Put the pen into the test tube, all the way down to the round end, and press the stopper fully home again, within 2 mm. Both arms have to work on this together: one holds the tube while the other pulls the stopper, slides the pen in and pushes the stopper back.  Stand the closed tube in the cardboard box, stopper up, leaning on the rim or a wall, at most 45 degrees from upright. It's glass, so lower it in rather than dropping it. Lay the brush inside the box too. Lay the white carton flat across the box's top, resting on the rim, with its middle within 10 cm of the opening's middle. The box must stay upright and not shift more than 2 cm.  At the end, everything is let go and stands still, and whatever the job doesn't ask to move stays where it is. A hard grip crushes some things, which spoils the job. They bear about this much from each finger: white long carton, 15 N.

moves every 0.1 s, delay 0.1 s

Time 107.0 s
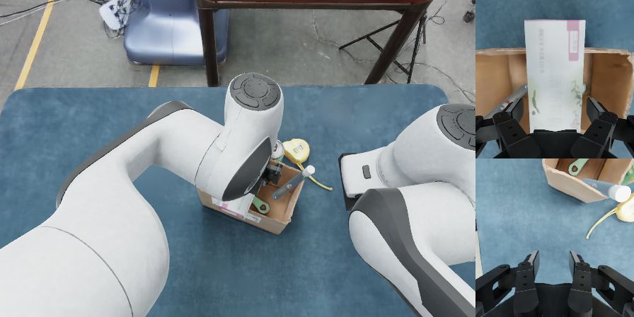C567 R561661292499600499497501600039e574557181 L505675312500600500408500539079e448562218

L500478500
L500464500
L499455500
L499445499
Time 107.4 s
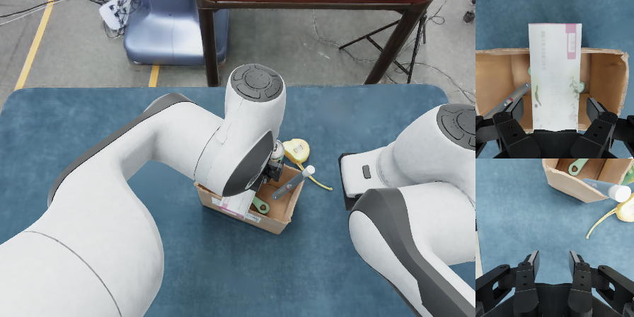C567 R561661292499600499497501600039e574557181 L505667312500600500408500538079e447561216

L499439499
L500446499
L500456500
L500476501
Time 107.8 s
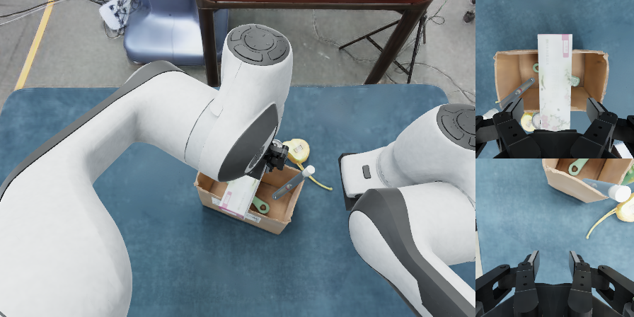C567 R561661292499600499497501600039e574557181 L505649311501600500408501538079e444559211

L500492501
L501502502
L501505501
L501505502
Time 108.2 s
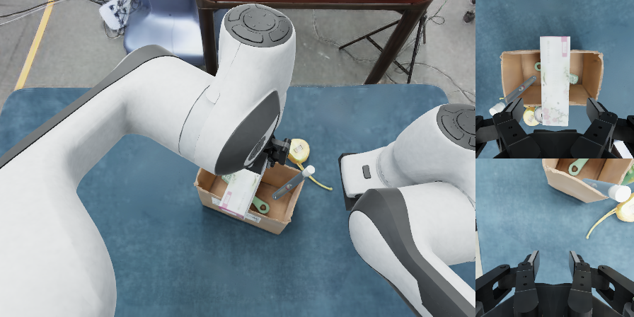C567 R561661292499600499497501600039e574557181 L505646311501600500408501538079e443558210

L501505502
L500505502
L500504502
L500503502
L500502503
L501500503
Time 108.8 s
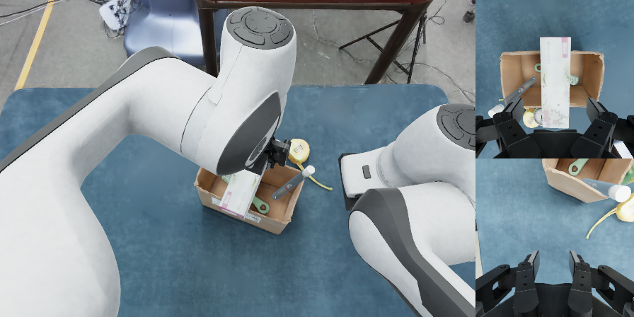C567 R561661292499600499497501600039e574557181 L505647311500600499408501538079e443559211

L501499503
L501499502
L501499502
L501499502
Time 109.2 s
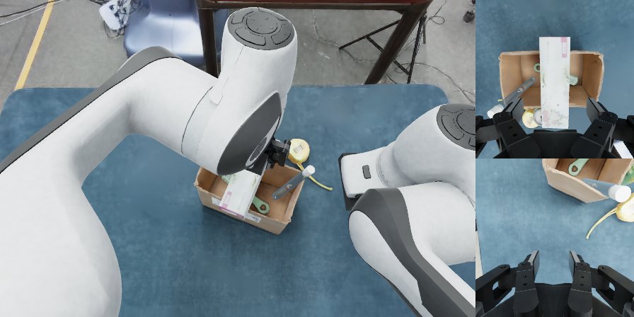C567 R561661292499600499497501600039e574557181 L505647311500600500408500539079e444559211

L501499502
hold
hold
hold
hold
